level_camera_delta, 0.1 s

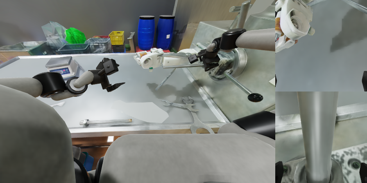R 442 295 529, 30 90 32, -5 -32 94, 83. L -88 247 355, 69 34 64, 32 64 -70, 89. Base. Camera 566, 0 72 70, 100 0 0

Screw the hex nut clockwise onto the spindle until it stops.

R499501499500500500501 L500500500500500500501 B500500500
